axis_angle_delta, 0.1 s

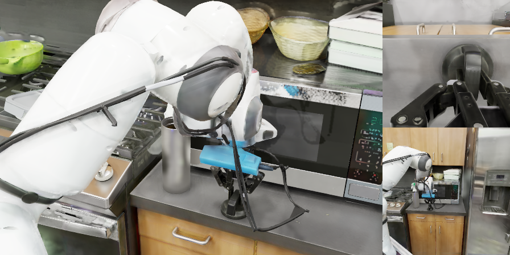R 612 199 40, 0 -1 -100, -46 89 -1, 24. Camera -93 -521 780, 54 69 -47, 79 -62 0

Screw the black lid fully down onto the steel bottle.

position: -0.1 -0.1 0.0; rotation: 0.58 0.34 -0.74 0.2; gripper: 0.0
